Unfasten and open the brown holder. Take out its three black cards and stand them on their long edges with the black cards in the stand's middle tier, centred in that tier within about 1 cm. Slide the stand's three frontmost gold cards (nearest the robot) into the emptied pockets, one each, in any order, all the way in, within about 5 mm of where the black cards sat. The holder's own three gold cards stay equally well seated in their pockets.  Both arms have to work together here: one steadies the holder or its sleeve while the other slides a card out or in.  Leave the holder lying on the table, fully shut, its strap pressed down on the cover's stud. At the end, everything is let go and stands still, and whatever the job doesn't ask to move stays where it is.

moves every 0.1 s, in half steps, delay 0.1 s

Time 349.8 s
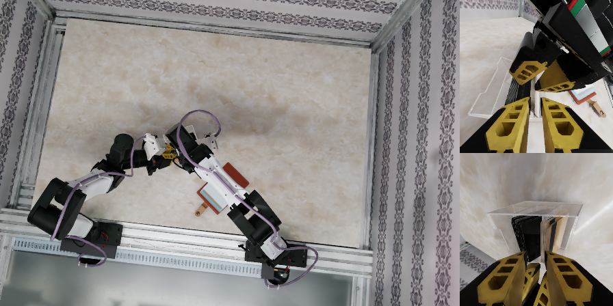C579 R460844321466590526528536411025 L453845318588541522534475409013

R509534493495504495500 L494516497495498507500
R505536495495504495500 L494514497495498505500
R506536497495504495500 L494514497495498505500
R503534496495502495500 L494514497495498505500
R503534496496502497500 L494514497495498507500
R503536494496502497500 L494514497495498507500
R503534494495502495500 L494514497495498505500
R503534496495502495500 L494514497495498505500
R503534496495502495500 L494514497495498507500
R503534496495502495500 L494514497495498507500
R503534496496502497500 L494514497493498505500
R503524496496502497500 L494516497493498505500
R503514496496502497500 L494514497495498505500
R503506496496502497500 L494514497495498507500
R502496496496502497500 L494514497495498505500
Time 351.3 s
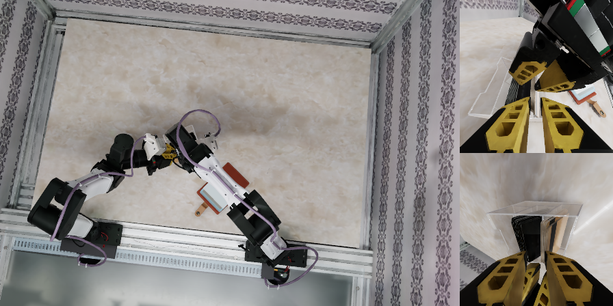C579 R460844321466591525528535411025 L453845318588541522534475409013

R503494494 L494514497495498505500
R505494489 L494516497493498507500
R507494487 L494514497493498507500
R506492483 L494514497495498505500
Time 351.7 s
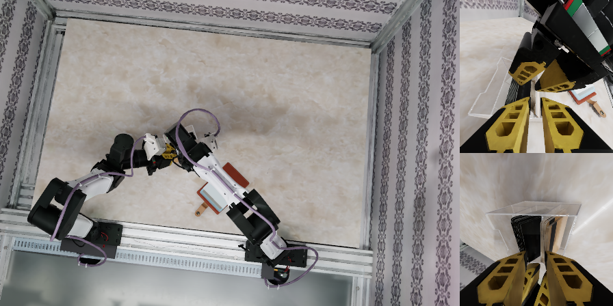C579 R460844321467591524529534410025 L453845318588541522534475409013

R506492485 L494514497493498505500
R508494485 L494514497493498505500
R508494487 L494514497495498507500
R508494487 L494514497495498505500
R508494487 L494516497493498505500
R510494487 L494514497495498507500
R510494487 L494514497495498507500
R507494489 L494516497493498505500
R500484498 L494514497493498505500
R493474507506502503500 L494516497495498507500
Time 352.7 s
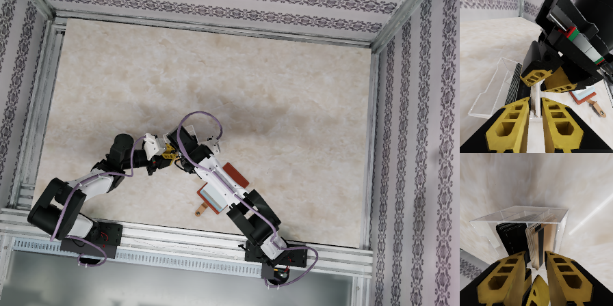C579 R462846319469593521529530409025 L453845318588541522534475409013

R491474507507502505500 L494514497495498507500
R491478507506500503500 L494514497495498505500
R493486507 L494516497493498505500
R495492507 L494514497495498505500
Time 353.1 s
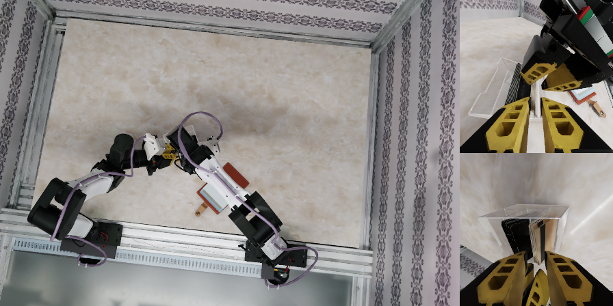C579 R462844319468592523527532409025 L453845318588541522534475409013

R495494507 L494514497495498507500
R497494506 L494516497493498507500
R497494506 L494516497493498505500
R499496506 L494516497493498505500
L494514497495498505500
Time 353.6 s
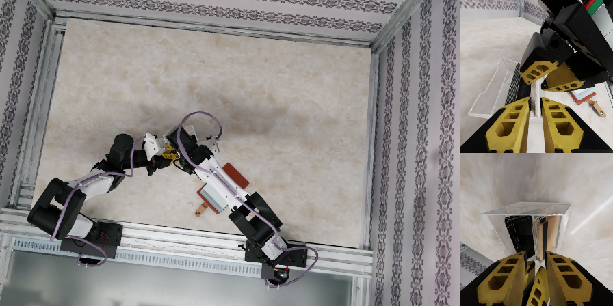C579 R461843319467592524527533410025 L453845318588541522534475409013

L494514497495498507500
R502504500 L494516497493498507500
R502504500 L494514497493498505500
R502504500 L494514497495498505500
R502504500 L494514497495498505500
R502504500 L494514497493498505500
R502510498 L494514497495498507500
R502514498 L494514497495498507500
R502520498 L494516497493498505500
R503524496 L494516497493498505500
R503530496 L494516497493498507500
R503534496 L494514497495498505500
R503538496 L494516497493498505500
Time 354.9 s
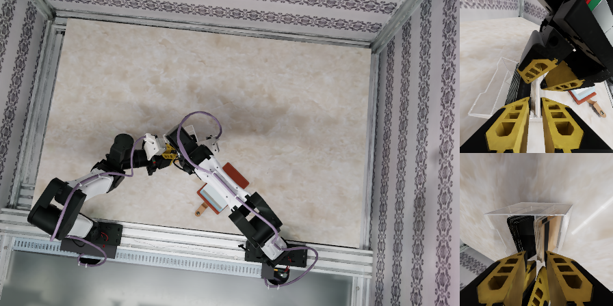C579 R461843319468592524527533410025 L453845318588541522534475409013

R502538498 L494516497493498507500
R500534498 L494514497495498507500
R500530500 L494514497495498505500
R500530500 L494514497493498505500
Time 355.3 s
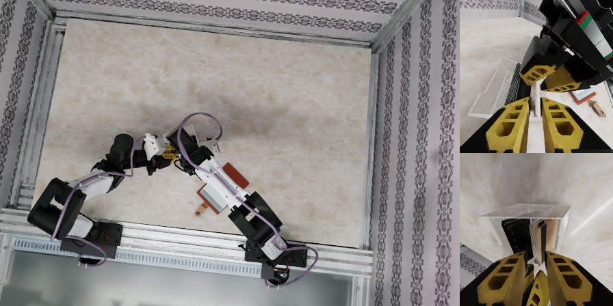C579 R462844319468592524527533410025 L453845318588541522534475409013

R500530498 L494514497493498505500
R502530498 L494514497495498505500
R502530496 L494516497495498507500
R502528498 L494516497493498507500
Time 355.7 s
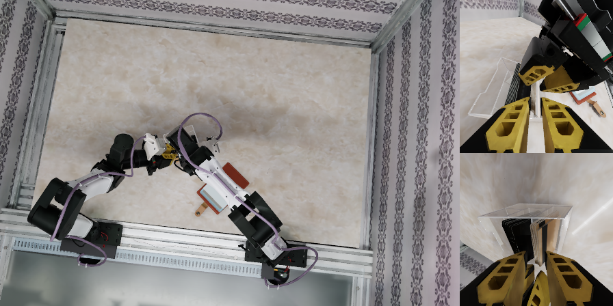C579 R462845319467591524527534410025 L453845318588541522534475409013

R500520500 L494514497495498505500
R500514500 L494514497495498505500
R500506500 L494516497493498507500
L494516497493498507500
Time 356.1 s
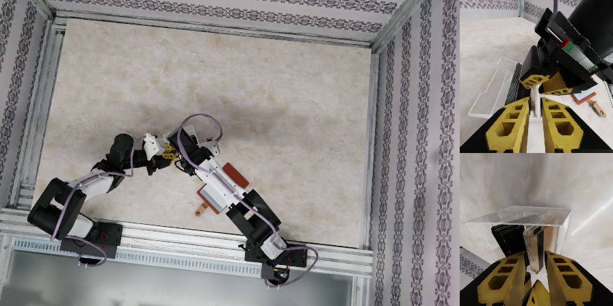C579 R462848319468592524527533410025 L453845318588541522534475409013

L494514497495498505500
L494514497495498505500
R500500500 L494516497493498507500
R498500502 L494516497493498507500
R498500504 L494516497493498505500
R497498508 L494516497495498507500
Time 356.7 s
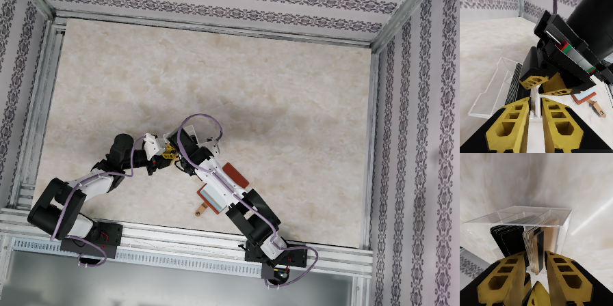C579 R462849319468592524528533410025 L453845318588541522534475409013

R495494511 L494516497493498507500
R495494513 L494514497493498505500
R495494513 L494514497495498505500
R494494515 L494516497495498507500
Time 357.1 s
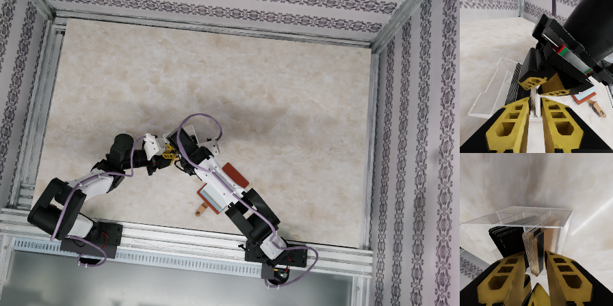C579 R462849319468592524528533410025 L453845318588541522534475409013

R494494515 L494514497493498505500
R495494513 L494514497493498505500
R495492513 L493514495493498505500
R495492513 L493514495493498505500
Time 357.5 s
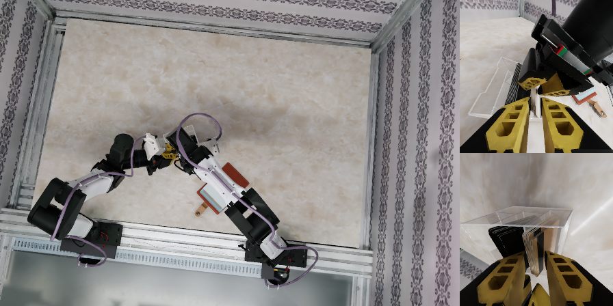C579 R461849319469592523528532409025 L453845318588541522534476409013

R495492511 L493514495493498505500
R493494509 L493514495493498505500
R495494507 L495514493493500505500
R495494507 L495514493493500505500
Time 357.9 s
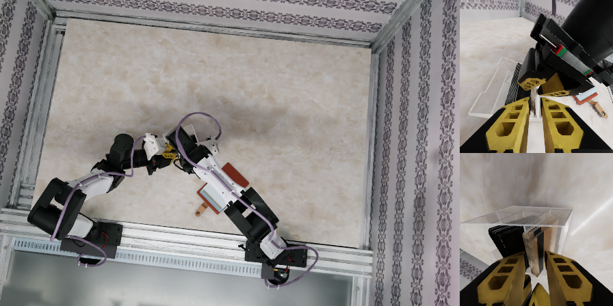C579 R461849320469592523528532409025 L453845318588541523535476409013

R495494505 L495514493493500505500
R495494505 L495514493493500505500
R497494504 L495514491493500505500
R496494502 L495514491493500505500
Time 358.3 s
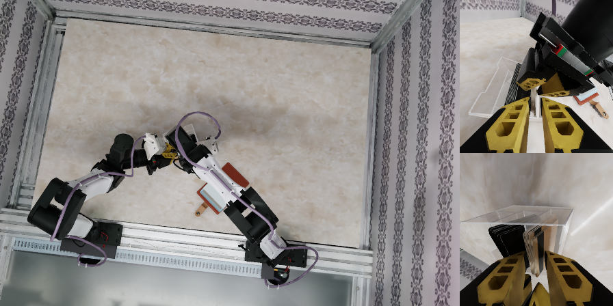C579 R461849320469592523528532410025 L453845319588542524536476410013

R496494502 L495514491493500505500
R496494502 L495514491493500505500
R498496502 L495514491493500505500
L495514491493500505500
L495514491493500505500
L495514491493500505500
R498496502 L495514491493500505500
R498494504 L495514491493500505500
R498492504 L495514491493500505500
R499490506 L495514491493500505500
R499490506 L495514491493500505500
R498490504 L495514491493500505500
R500494504 L497512490492502503500
R502496502 L497512490492502503500
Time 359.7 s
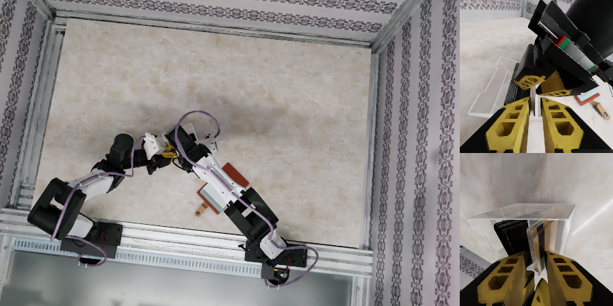C579 R460847321468592524528534410025 L453845319587542524536477410013

R502498502 L497510490492502503500
R502498500 L497510490492502503500
L497510490492502503500
L497510490492502503500
L497510490492502503500
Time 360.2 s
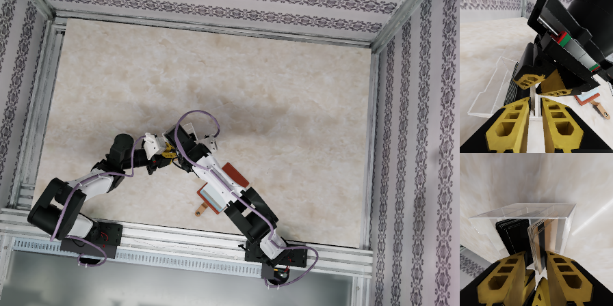C579 R460847321468592524528533410025 L453845319587542524536477410013

L497510490492502503500
L497510490492502503500
L497510490492502503500
R504502500 L497510490492502503500
R504502500 L497510490492502503500
R504502498 L497510490492502503500
L497510490492502503500
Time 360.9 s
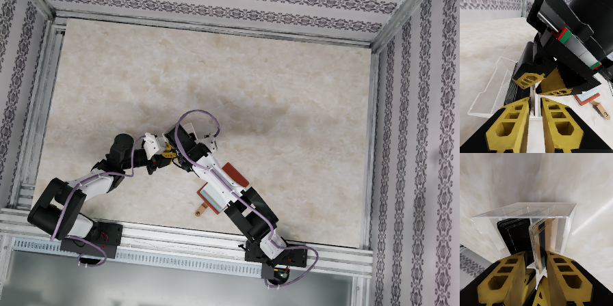C579 R460847321468592524528533410025 L453845319587542524536477410013

L497510490492502503500
L497510490492502503500
L497510490492502503500
L497510490492502503500
L497510490492502503500
L497510490492502503500
L497510490492502503500
L497510490492502503500
L497510490492502503500
L497510490492502503500
L497510490492502503500
R502500500 L497510490492502503500
R502498500 L497510490492502503500
R500496500 L497510490492502503500
R500494502 L497510490492502503500
R500492502 L497510490492502503500
R500492504 L497510490492502503500
R498494502 L497510490492502503500
R498494502 L497510490492502503500
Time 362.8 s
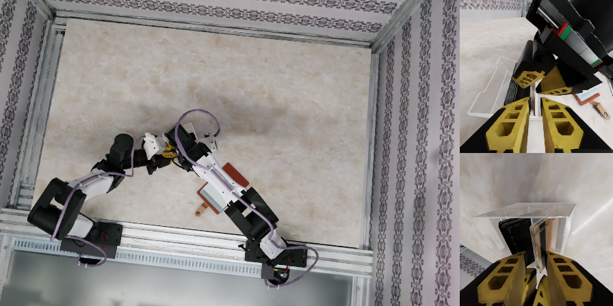C579 R460846321468592524528533410025 L453845319587542524536477410013

R498496502 L497510490492502503500
R498496502 L497510490492502503500
L497510490492502503500
L497510490492502503500
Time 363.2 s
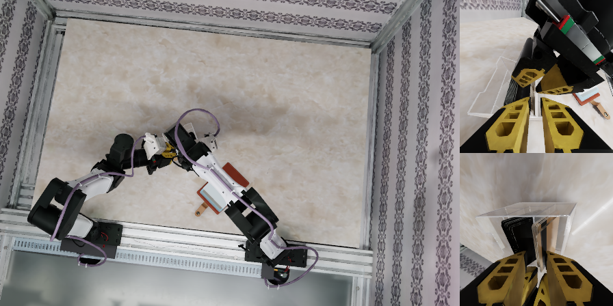C579 R460845322468592524528533410025 L453845319587542524536477410013

L497510490492502503500
L497510490492502503500
L497510490492502503500
L497512490497502504495
L497512490499502506495
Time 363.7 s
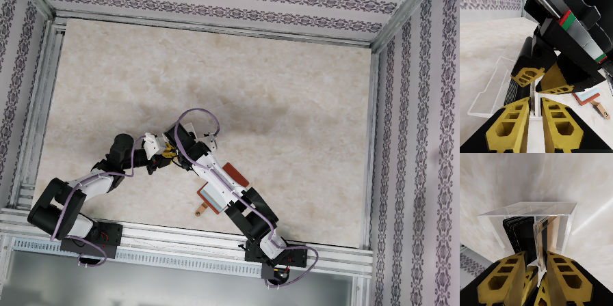C579 R460845322468592524528533410025 L453845319587542525537477410012

L499512490501502508500
R500500502 L499512490505504509500
L501512488505504511500
L501512488507504511500
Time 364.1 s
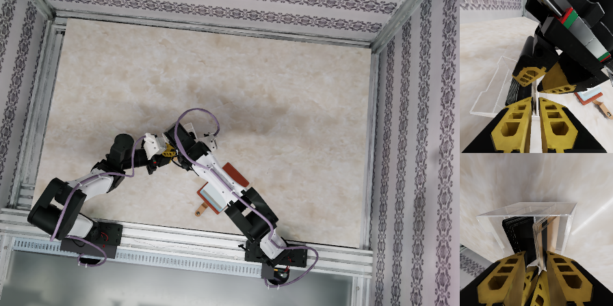C579 R460845322468592523528533410025 L453845319587543526537479409007

L499512488508502513500
L499512490508502513500
L499512488508502513500
R500498502 L499512490510502513500
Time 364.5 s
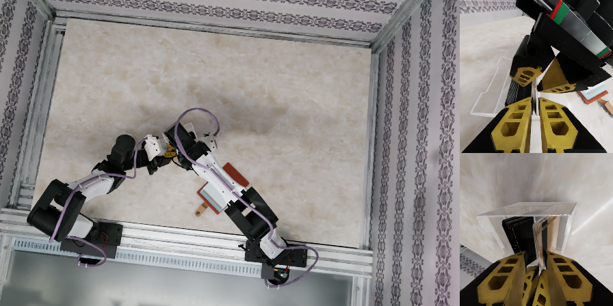C579 R460845322468592523528533410025 L453845319585545527538484409007

L499512490507502511500
L497512488503502510500
L497512488501502508500
L497512488499502506500
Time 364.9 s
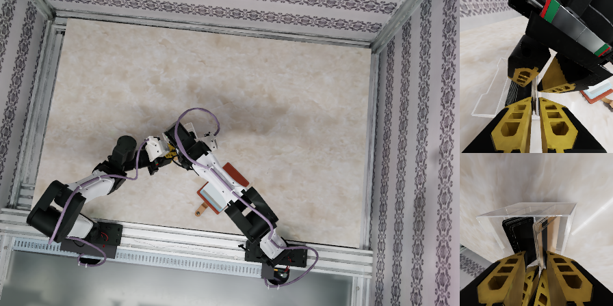C579 R460845322468592523528533410025 L453845319584546529538489408007

L497510488499502506500
L497510488499502506500
L497510488499502506500
L497510488499502506500
R498498502 L497510488499502506500
R498496504 L497510488499502506500
R499496506 L497510488499502506500
R501496506 L497510488499502506500
R501494506 L497510488499502506500
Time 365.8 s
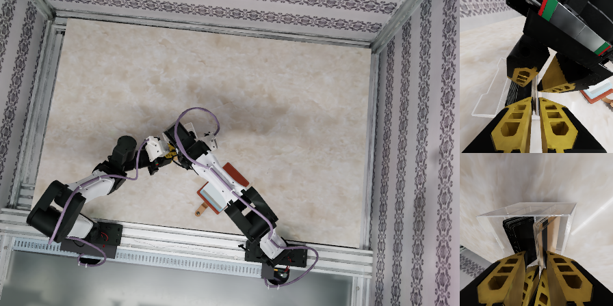C579 R460845322468592523528532410025 L453845319584546529538489408007

R501494508 L497510488499502506500
R501494506 L497510488499502506500
R499494506 L497510488499502506500
R499496506 L497510488499502506500
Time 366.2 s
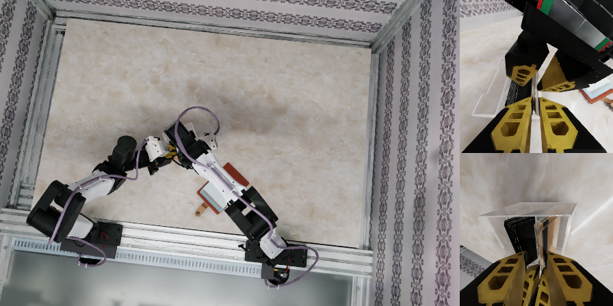C579 R460845322468592522529532410025 L453845319584546529538489408007

R501496506 L497510488499502506500
R500498504 L497510488499502506500
R500498504 L497510488499502506500
R498498504 L497510488499502506500
R498498504 L497510488499502506500
R498498504 L497510488499502506500
R500498504 L497510488499502506500
R500498504 L497510488499502506500
R498498504 L497510488499502506500
R498498504 L497510488499502506500
R498498504 L497510488499502506500
R498498504 L497510488499502506500
R498498504 L497510488499502506500
R498498504 L497510488499502506500
R500498504 L497510488499502506500
R498498504 L497510488499502506500
R498498504 L497510488499502506500
L497510488499502506500
L497510488499502506500
L497510488499502506500
L497510488499502506500
L497510488499502506500
R500496504 L497510488497502506500
R500496504 L497510488497502506500
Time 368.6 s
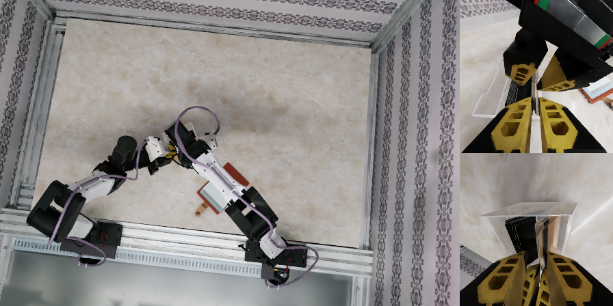C579 R460845323468592523528532410025 L453845319584546529538490408007

R500496502 L496510486497502504500
R500496502 L496510486497504504500
L496510486497504504500
L496510486497504504500
L496510486497504504500
L496510486497504504500
L498510486497504504500
L496510486497504504500
L496510484497504504500
L498510484497504504500
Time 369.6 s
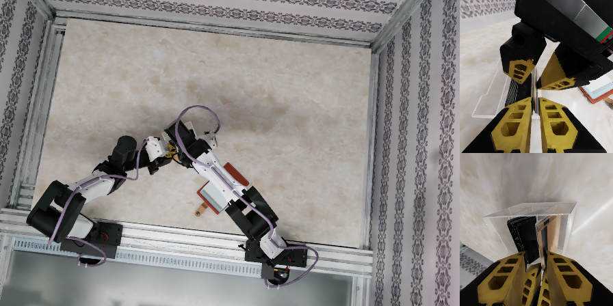C579 R460844323468592523528533410025 L453845320584546530538490408007

L498510484497504504500
L498510484497504504495
L498510484497504504495
L498510484497504504500
L498510482497504504500
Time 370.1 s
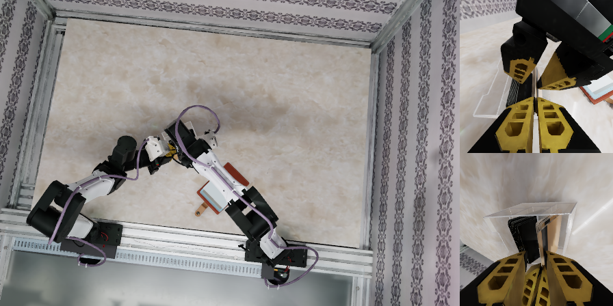C579 R460844324468592524528533410025 L453845320583546531539491408002

L498510482497506504500
L498510482495506505506
L498510482495506505500
L498510482497504504500
L498510484497504504500
L498510482497504504500
L498510482495506505500
L498510482495506505500
L498510482495506505500
L498510482497504504500
L498510484497504504500
L498510484497504504500
L498510482497506504500
L498510482497506504500
R503500494 L498508484494506503500
R507500489 L499504488492506503500
R511498489 L497502490490504501500
R517494488 L497500494490504501500
R520492485 L497498494484504498500
R524488485 L499496494479506494500
R533482486 L499496494474504489500
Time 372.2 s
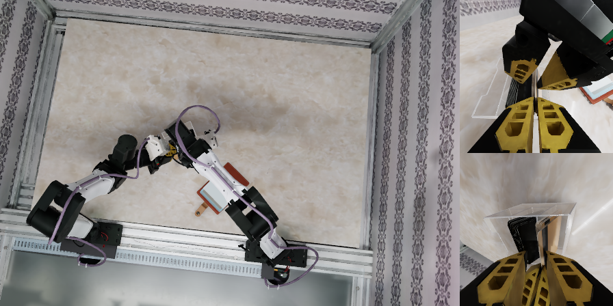C579 R461844324468592524528533410025 L453846320583547529539488409002

R535476486 L500494496472504485500
R539470485 L502484500478504487500
R542468483 L502476502483504490500
R546468480494498499500 L502470504489504493500
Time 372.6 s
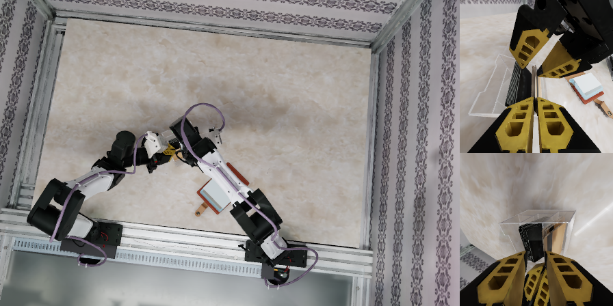C579 R464840326467591527527536411025 L453846320585547524538477410002

R545468476492496499500 L503462506493504495500
R545466474490496499500 L503454508497504494500
R543464473488494499500 L503444510501502492500
R529472472488494501500 L503446510505502491500
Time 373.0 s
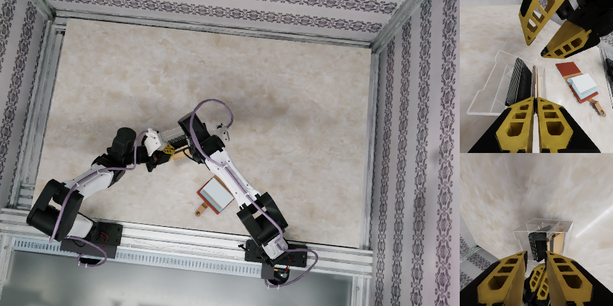C579 R471836328469591528526537411025 L452846320584550520538471412002

R513476470490494503500 L506446513509504489500
R500482468490494503500 L508446517513504488500
R496482468491494505500 L508446519514504486500
R496482470493494505500 L510444519514504486500
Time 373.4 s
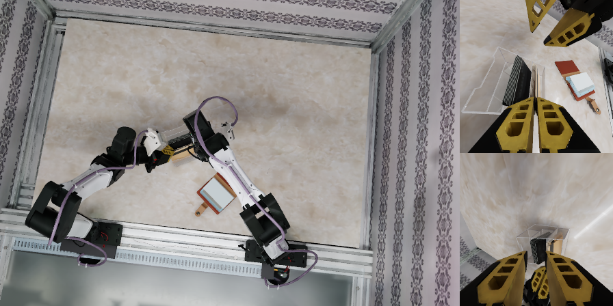C579 R474835329470591528526536410024 L452846319583552519539469413002

R494482470493494505500 L510444519514504486500
R495484474495496505500 L512446517516504486500
R498490482495496505500 L512452515517504488500
R499498490 L511464511513504490500
